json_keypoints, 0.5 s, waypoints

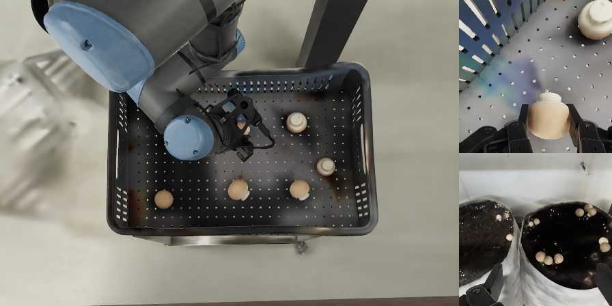R 377 -306 1372, 84 4 -54, 3 -100 -1, 88. L -349 -9 680, 25 -29 -92, -77 -64 -1, 39. Camera -626 -3 1892, 19 1 -98, -1 -100 -1
{"right": {"points": [275.8, -310.7, 1436.0, 375.0, -252.7, 1372.2, 378.8, -360.2, 1370.9]}, "left": {"points": [-379.2, 26.7, 790.6, -371.1, -27.4, 679.8, -326.3, 10.3, 680.2]}}

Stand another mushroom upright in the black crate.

{"left": {"points": [-353.8, -6.5, 831.9, -358.4, -17.1, 712.0, -343.0, -4.1, 712.0]}}
